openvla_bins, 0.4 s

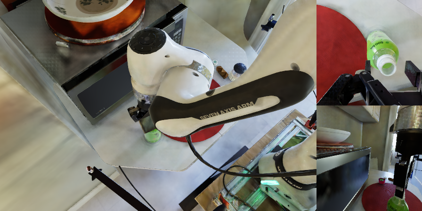R -22 37 674, -1 46 89, -91 37 -20, 57. Camera 826, 0 -45 -89

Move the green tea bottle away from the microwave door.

128 128 130 128 128 128 166
